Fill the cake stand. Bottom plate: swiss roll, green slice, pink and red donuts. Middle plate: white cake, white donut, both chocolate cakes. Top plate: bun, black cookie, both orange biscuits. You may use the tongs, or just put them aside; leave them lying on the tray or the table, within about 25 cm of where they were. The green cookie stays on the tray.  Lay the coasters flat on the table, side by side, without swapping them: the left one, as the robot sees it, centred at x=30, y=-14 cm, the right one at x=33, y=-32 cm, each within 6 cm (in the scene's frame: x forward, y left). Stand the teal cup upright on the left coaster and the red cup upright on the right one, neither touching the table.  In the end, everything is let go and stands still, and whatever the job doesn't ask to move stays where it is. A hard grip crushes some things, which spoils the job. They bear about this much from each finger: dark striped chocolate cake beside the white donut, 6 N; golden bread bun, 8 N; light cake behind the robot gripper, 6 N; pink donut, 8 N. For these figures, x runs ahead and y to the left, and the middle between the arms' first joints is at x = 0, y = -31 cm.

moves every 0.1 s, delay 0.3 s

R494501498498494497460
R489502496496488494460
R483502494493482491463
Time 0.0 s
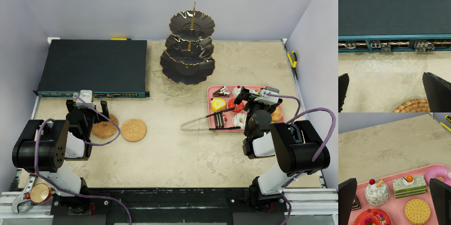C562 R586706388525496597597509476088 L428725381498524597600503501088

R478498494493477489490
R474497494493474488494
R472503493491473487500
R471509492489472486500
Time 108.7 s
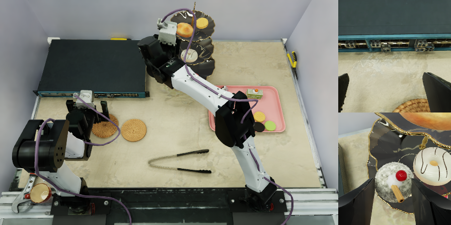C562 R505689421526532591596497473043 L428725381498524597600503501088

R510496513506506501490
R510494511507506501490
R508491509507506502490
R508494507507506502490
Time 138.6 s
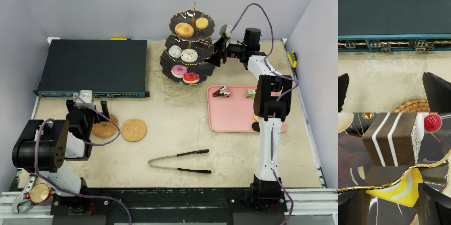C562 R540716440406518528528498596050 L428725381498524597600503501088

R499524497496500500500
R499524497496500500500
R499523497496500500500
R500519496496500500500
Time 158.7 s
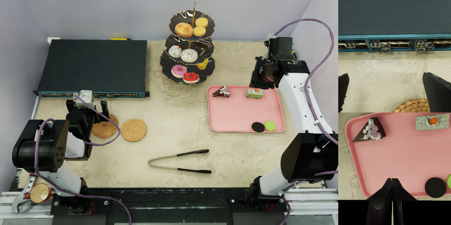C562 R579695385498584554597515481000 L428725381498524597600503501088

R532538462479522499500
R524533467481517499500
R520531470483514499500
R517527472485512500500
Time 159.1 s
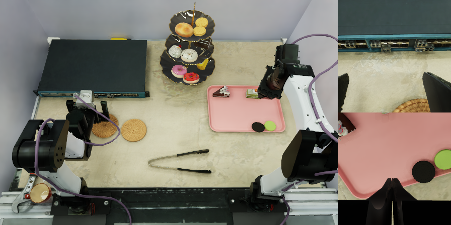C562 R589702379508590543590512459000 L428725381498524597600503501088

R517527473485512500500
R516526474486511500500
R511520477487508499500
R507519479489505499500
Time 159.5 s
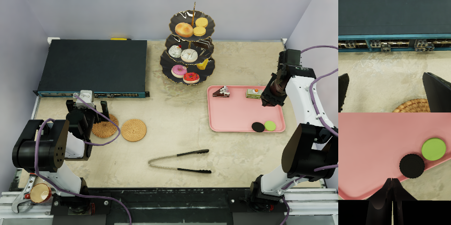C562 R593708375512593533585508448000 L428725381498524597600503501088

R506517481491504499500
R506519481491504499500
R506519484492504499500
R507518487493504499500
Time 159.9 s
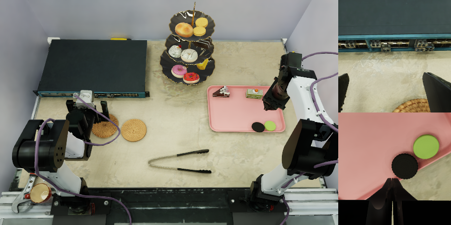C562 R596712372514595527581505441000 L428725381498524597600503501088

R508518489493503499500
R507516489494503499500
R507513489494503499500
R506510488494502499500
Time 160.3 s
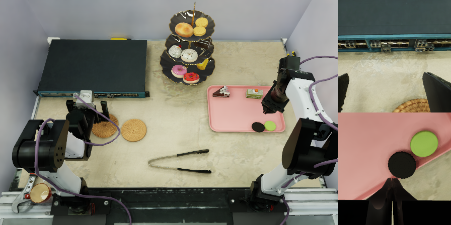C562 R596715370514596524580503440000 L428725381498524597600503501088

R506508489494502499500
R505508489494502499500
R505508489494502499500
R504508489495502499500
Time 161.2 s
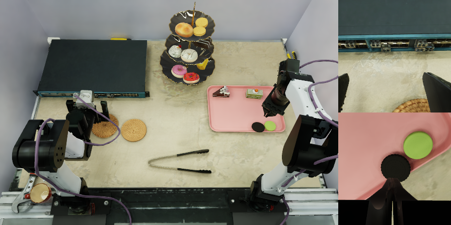C562 R598719368516597520579500438000 L428725381498524597600503501088

R499499498
hold
hold
hold
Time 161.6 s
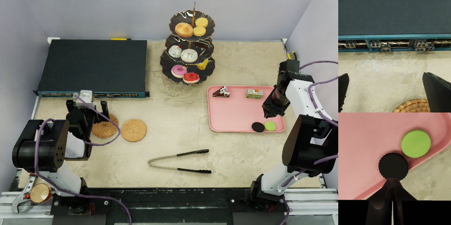C562 R598719367516597519578499438000 L428725381498524597600503501088

hold
R498497499505495498540
R497496496509491496540
R496493496515486494540
R497487502521483492523
R497484508525480491519
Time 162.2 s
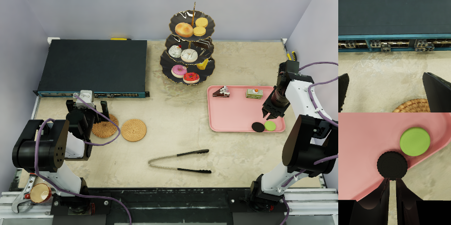C562 R598720365515597518579499438023 L428725381498524597600503501088

R496485511525479491510
R496486512525478491500
R494486513525478492500
R493485513525477492500
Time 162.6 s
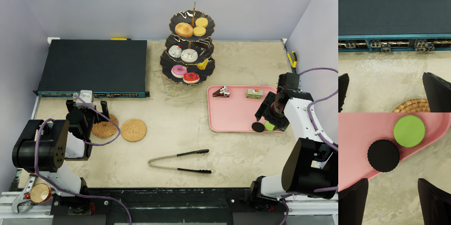C562 R597720359518593532585501448060 L428725381498524597600503501088

R492484513525477492500
R492483514526477491500
R492482513525477491500
R493483515521481493500
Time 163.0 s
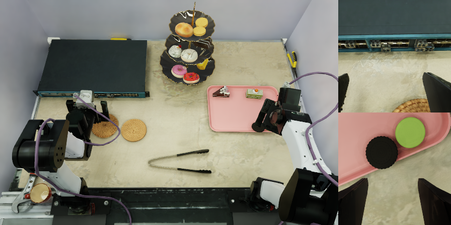C562 R596719356518585550593502462060 L428725381498524597600503501088

R495486518516486495500
R497491518513489497500
R497496516511491497500
R497497514510492498500
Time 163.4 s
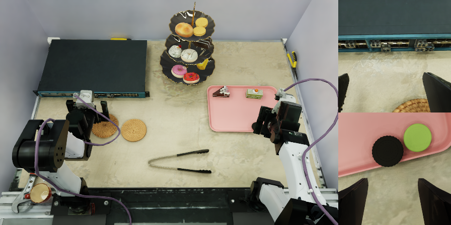C562 R594718355514574566598501478060 L428725381498524597600503501088

R496494515511492498500
R497489516511493498500
R497488516510494498500
R498486516509495498500
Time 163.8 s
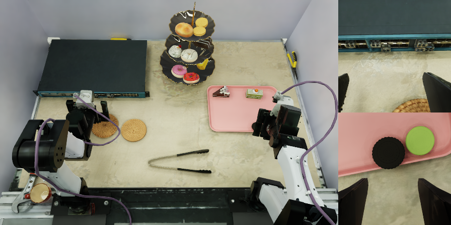C562 R594721355512572568599500483060 L428725381498524597600503501088

R498487515508495499500
R497488514508495499500
R497488514508495499500
R498489512507496499500
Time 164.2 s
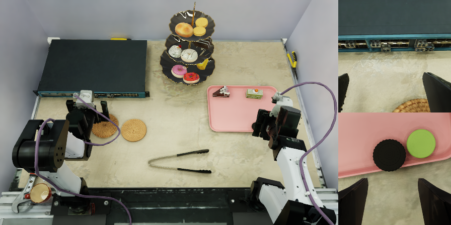C562 R594721355511571570599500484060 L428725381498524597600503501088

R498491509505497499500
R499494505503499500500
R500497503
R500498501
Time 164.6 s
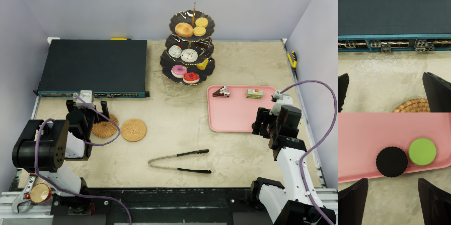C562 R594719358509567573599500488060 L428725381498524597600503501088

hold
hold
hold
R501506508500498500500
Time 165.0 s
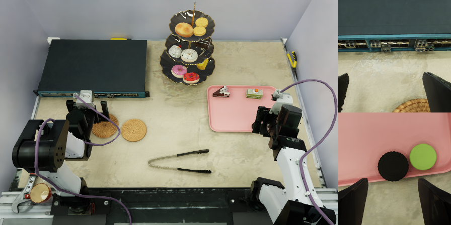C562 R594718359509566575599500489060 L428725381498524597600503501088

R500513517500494500500
R500522518500493500500
R500528515500494500500
R500523509502496499500
R500519506502497499500
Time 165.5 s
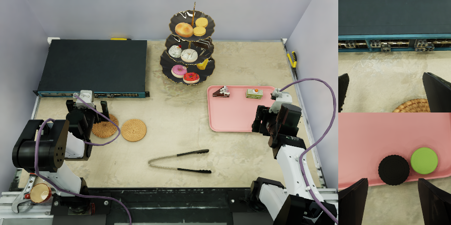C562 R593720361507566575600500491060 L428725381498524597600503501088

R500514505502498499500
R500513504
R500515501
R500516500
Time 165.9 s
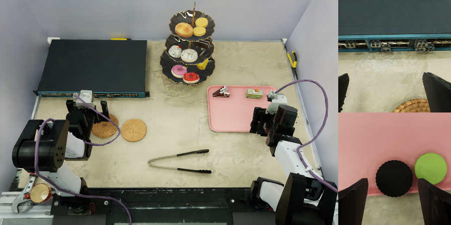C562 R593728363504567574600501494060 L428725381498524597600503501088

R499513499
R499509499
R500505499
R500505498
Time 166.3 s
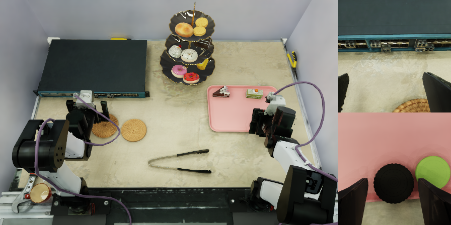C562 R594731364504566575600500495060 L428725381498524597600503501088

R499506497499499500492
R499507497498499500492
R499507497498500500484
R500504498499500500484
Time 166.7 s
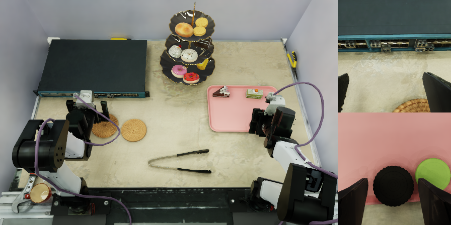C562 R594731365504565576600500495060 L428725381498524597600503501088

R500502498499500500484
R500502498499500500484
R500502498499500500492
R500502498499500500492
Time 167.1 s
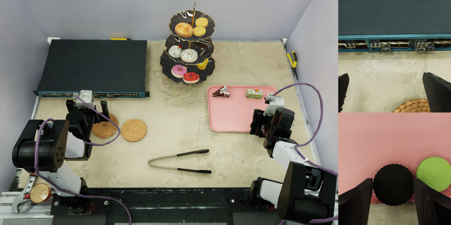C562 R594732364504565576600500495049 L428725381498524597600503501088

R500496498499500500492
R500490498
R500479498
R500469499
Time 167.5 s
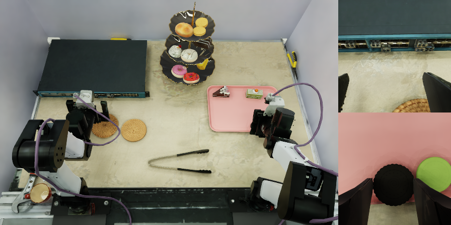C562 R594732364504565576600500495049 L428725381498524597600503501088

R501460502
R501455504
R500469501
R500482498
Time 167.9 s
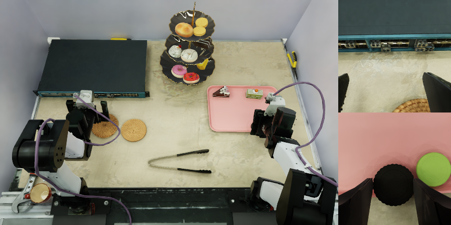C562 R593728363503566575600500496049 L428725381498524597600503501088

R499492497
R500493499
R501490502
R501488504
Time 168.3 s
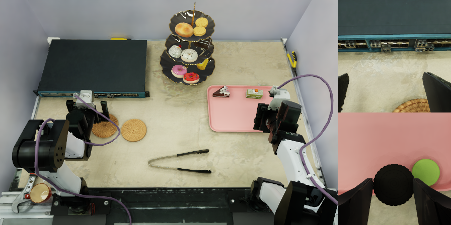C562 R593721364504566575600500495049 L428725381498524597600503501088

R501488505
R501490504
R500494502
hold
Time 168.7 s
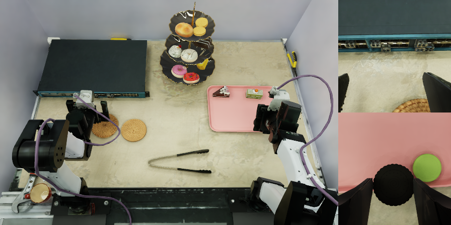C562 R593721363503567574600500495049 L428725381498524597600503501088

hold
hold
hold
hold
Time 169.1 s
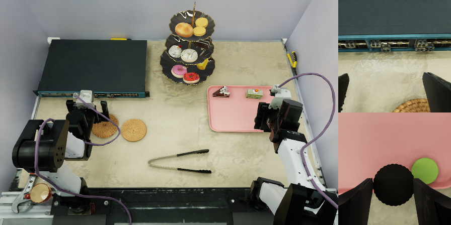C562 R593719364504566575600500495049 L428725381498524597600503501088

R490491506501499500490
R480482511503498500490
R472473516504498500490
R470471517504499501490
R472472516503502501490
R474475515502503501490
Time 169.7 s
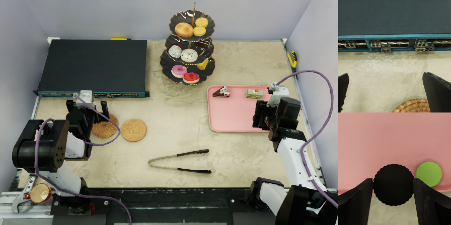C562 R590716366501565576600500499049 L428725381498524597600503501088

R474478514501503500490
R475480514500503500490
R476480514500503500490
R475479515501503500490
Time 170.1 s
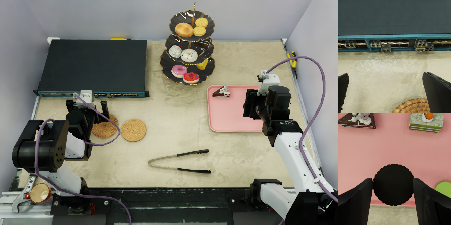C562 R578704372496559581600501505049 L428725381498524597600503501088

R475479516501503500490
R475479516501502500490
R475478516501502499490
R475478516502502499490
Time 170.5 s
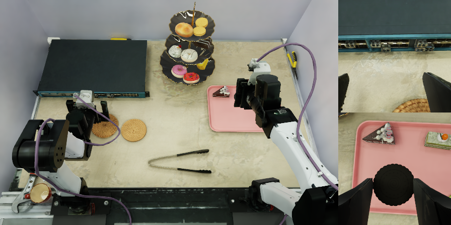C562 R568695377493556582600501508049 L428725381498524597600503501088

R474478516
R474479517502502499490
R474480517502502499490
R474480517502502499490
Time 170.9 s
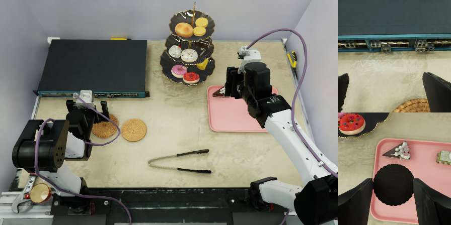C562 R558686382490553584599501511048 L428725381498524597600503501088

R474479517502502499490
R473478518502502499490
R473479517502502499490
R473480517501501499490
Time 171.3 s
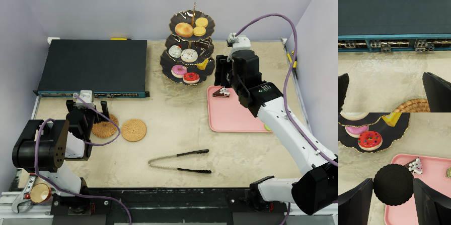C562 R548677388488550586599501514048 L428725381498524597600503501088

R473482518501501498490
R473483519501501498490
R475488524501502498490
R478492528500502498490
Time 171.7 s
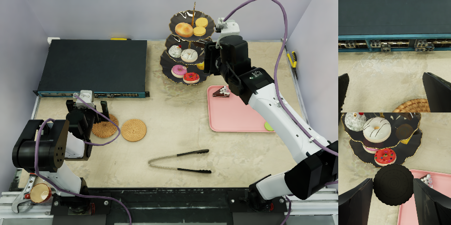C562 R538667394485546588599501517048 L428725381498524597600503501088

R484501534500502498490
R488507537499502498490
R492513538498502497490
R494513539498502498490
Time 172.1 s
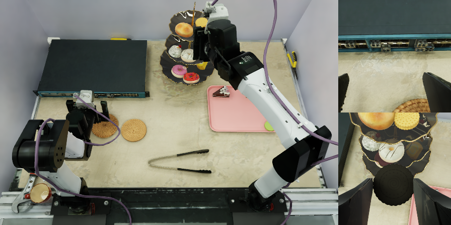C562 R529660401483543589598501518048 L428725381498524597600503501088

R498512529499501498490
R499514524
R498514520
R496511522
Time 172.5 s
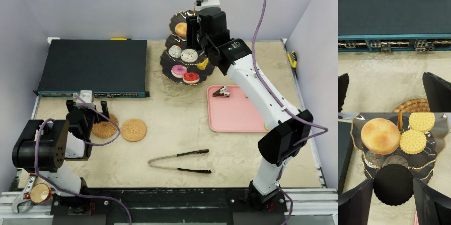C562 R525661413484543589599501517048 L428725381498524597600503501088

R497514520
R498516515
R499515512
R498512510
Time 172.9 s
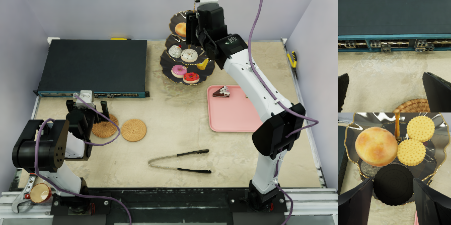C562 R525663418485544589599500516048 L428725381498524597600503501088

R498514510
R498517510
R498521511
R499523510
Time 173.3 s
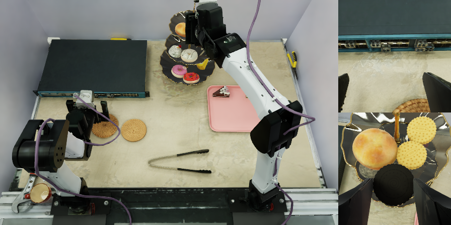C562 R525664420485544588599500517048 L428725381498524597600503501088

R499521509499501498516
R499519508499501498516
R499517507499501498514
R499515507
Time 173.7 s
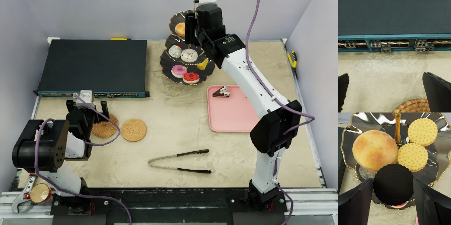C562 R525665420485543589599500517049 L428725381498524597600503501088

R499514507
R499514506
R500511503
R501506501
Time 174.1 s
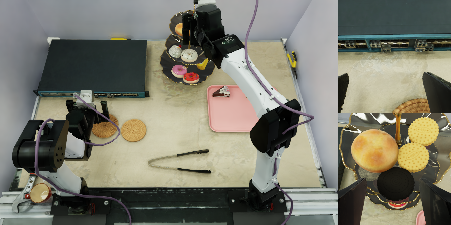C562 R524667421485544589599500517063 L428725381498524597600503501088

hold
R502499500
R502499500
hold
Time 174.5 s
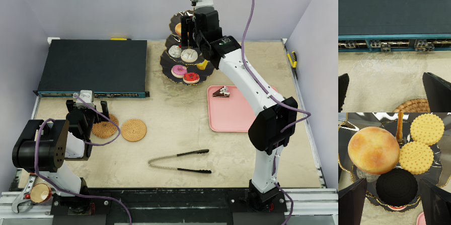C562 R524670422485545588599499517063 L428725381498524597600503501088

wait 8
R500492497
R501483494
R502477488
R502472483
R504476470
R507477459
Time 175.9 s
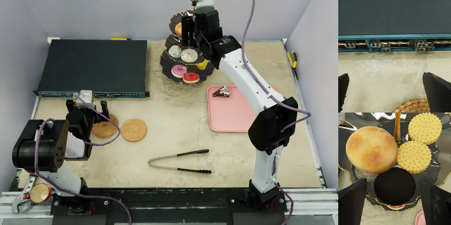C562 R525669422486545588599499516063 L428725381498524597600503501088

R510474449
R510473445503499503500
R517483453503501503515
R523496461503502503515
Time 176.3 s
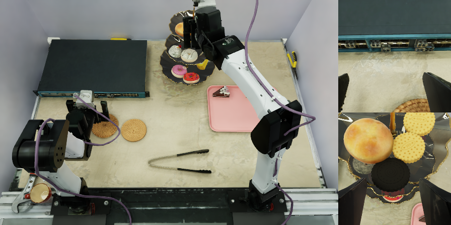C562 R527668417488547587599497516063 L428725381498524597600503501088

R527508476503504503510
R530513487504504504500
R531511497506505505500
R533509501507504505500
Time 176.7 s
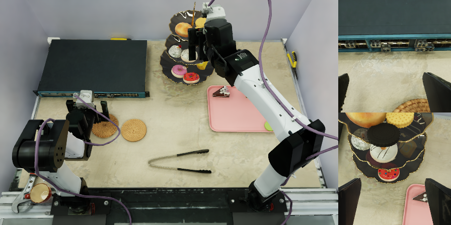C562 R532666402488547587599496516078 L428725381498524597600503501088

R529506501508502505500
R526505500508501505500
R525505500508500505500
R525506500508500505500
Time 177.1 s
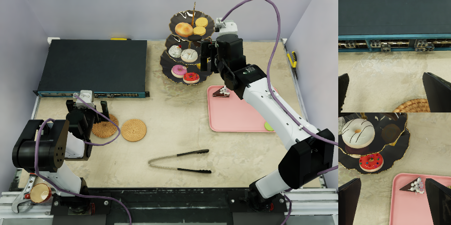C562 R545676400495548588600495508078 L428725381498524597600503501088

R525507501508499504500
R525508501508499504500
R524507502508499503500
R523508502508499503500
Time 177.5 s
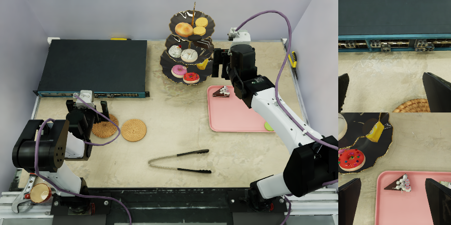C562 R556684399499547589600496503078 L428725381498524597600503501088

R523507502508499503500
R524508502509499503500
R525507503509499503500
R524507503509498503500
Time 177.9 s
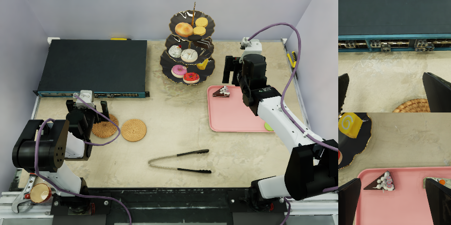C562 R568693399504546589600497498078 L428725381498524597600503501088

R523506504509498502500
R523508505509498502500
R523511505508498502500
R521513505507498501500
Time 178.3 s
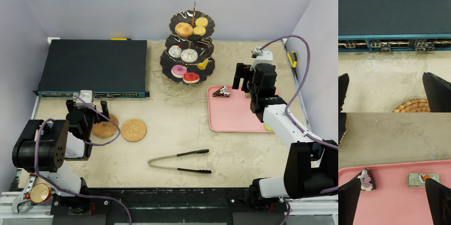C562 R579701398508544589600498493078 L428725381498524597600503501088

R512510505506497501500
R507509505505496501500
R504507506506496501500
R505508505505496501500
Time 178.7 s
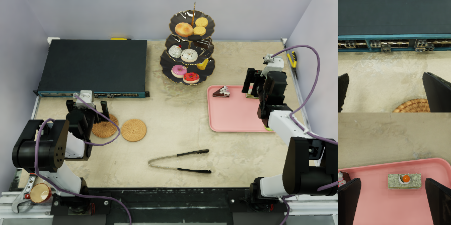C562 R590706398511541591599498488078 L428725381498524597600503501088

R505509504504497501500
R500504504504496501500
R497501504504496501500
R495503504503495501500
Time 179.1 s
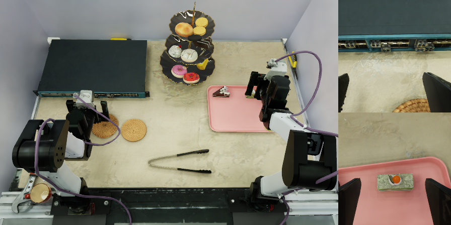C562 R594711398512539591599499487078 L428725381498524597600503501088

R495506503503496501500
R495509502502496501500
R495509501502496501500
R495506502502496501500
